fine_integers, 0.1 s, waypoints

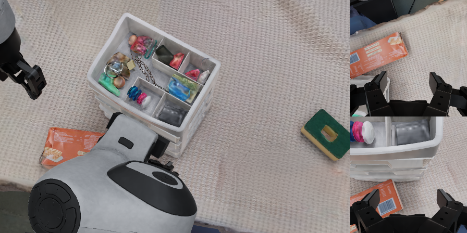R 254 70 168, 42 -15 -89, -35 -93 -1, 85. L 323 309 252, -12 4 -99, 35 94 -1, 62. Camera 108 -8 854, 32 6 -95, 17 -98 0
25368,7026,16778,29351,-5408,6994,8482,32307,30921,25214,-5412,-29631,-245,6174

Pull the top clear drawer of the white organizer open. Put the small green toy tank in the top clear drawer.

25154,7022,17095,29326,-5438,7022,8478,32302,30976,25280,-5184,-29700,-309,6168
